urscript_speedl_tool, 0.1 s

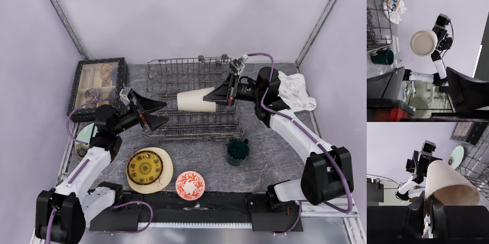R 60 626 456, -97 3 23, 10 94 32, 7. L -92 661 424, 86 0 52, 0 -100 1, 85. Camera 950, -3 87 50, 100 4 0

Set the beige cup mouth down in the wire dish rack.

speedl(in_tool([0.000, 0.000, 0.000, 0.00, 0.00, 0.00]), a=5) # right
rq_move(255) # right
speedl(in_tool([-0.004, -0.009, 0.101, -0.10, -0.05, -0.03]), a=5) # left
rq_move(0) # left
